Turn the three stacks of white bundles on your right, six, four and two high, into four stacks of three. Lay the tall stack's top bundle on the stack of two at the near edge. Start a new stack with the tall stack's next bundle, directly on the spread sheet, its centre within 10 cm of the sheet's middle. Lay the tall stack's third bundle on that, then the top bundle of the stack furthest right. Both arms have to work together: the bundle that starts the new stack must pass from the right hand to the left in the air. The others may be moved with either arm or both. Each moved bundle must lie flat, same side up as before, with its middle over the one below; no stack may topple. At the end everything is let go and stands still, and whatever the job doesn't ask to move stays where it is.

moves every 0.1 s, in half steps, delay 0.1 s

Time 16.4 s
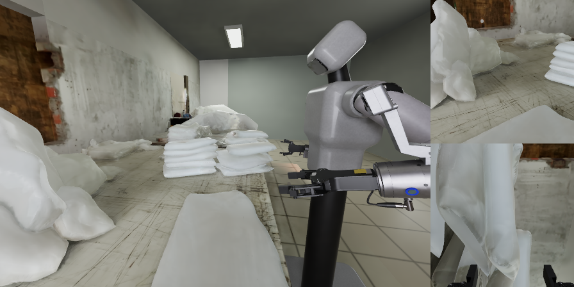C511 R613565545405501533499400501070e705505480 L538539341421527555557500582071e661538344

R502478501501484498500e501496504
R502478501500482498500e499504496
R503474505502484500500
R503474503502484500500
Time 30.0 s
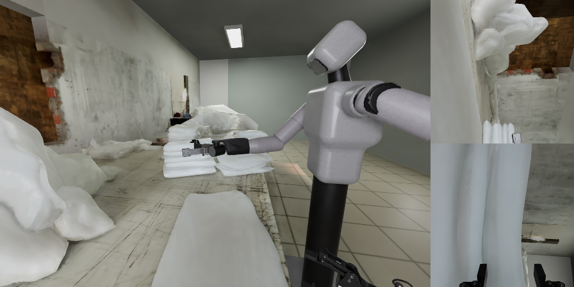C511 R462561530440508580495400507050e581545485 L544578325418500558500400500071e649527324

R499478502505502505483 Le496492493
R499486502503502503483
R499484502503500503489
R498484500
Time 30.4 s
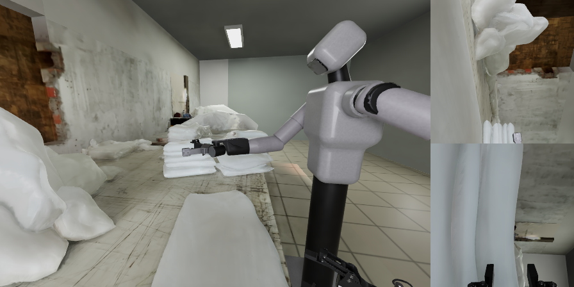C511 R462560530440507580496400505034e581545484 L544578325419500558500400500071e649526323

R498486500
R498486500
R498488500
R498486500
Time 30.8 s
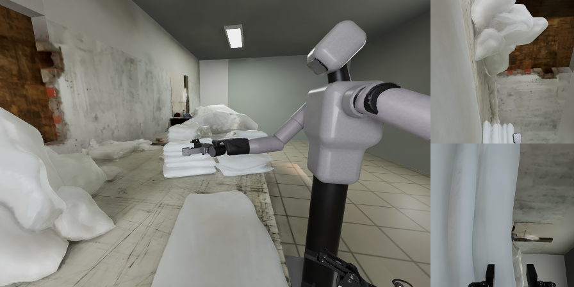C511 R462559530440506580497400504033e581545485 L544578325418500558500400500071e649526323

R500484502
R500484502502502501500
R500488500
R500492500502500501500
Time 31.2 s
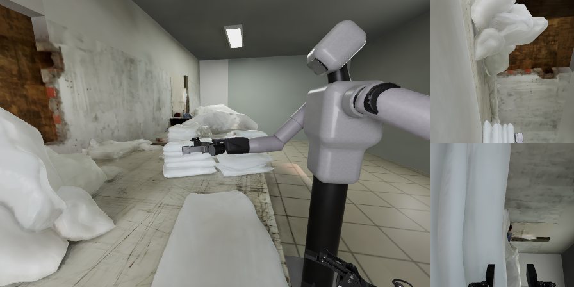C511 R462556530440504580497400503033e581545485 L544578325418500558500400500071e649526323

R500490500
R502492500
R502494500
R502496501502500501500
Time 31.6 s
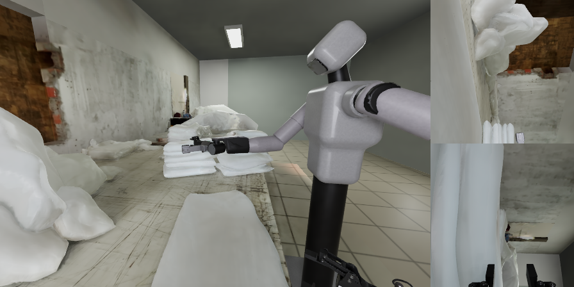C511 R462554530440503580498400502033e581545485 L544578325418500558500400500071e649526323

R502494501
hold
R502498500
R502496500
